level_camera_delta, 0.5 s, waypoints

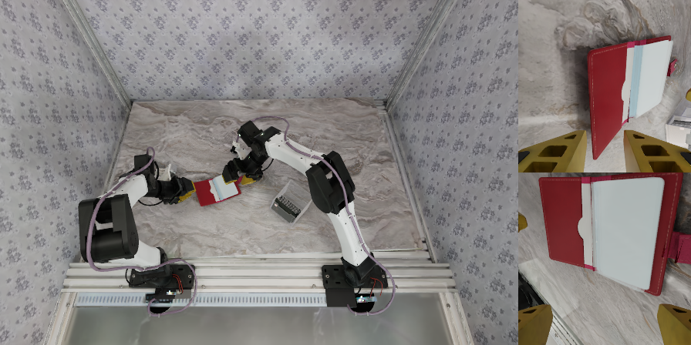R -81 880 471, -57 79 -24, 72 62 32, 70. L -238 900 441, 63 73 28, 67 -69 29, 22. Camera 955, 0 87 50, 100 0 0

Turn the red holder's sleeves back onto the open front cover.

L526514509500500500499
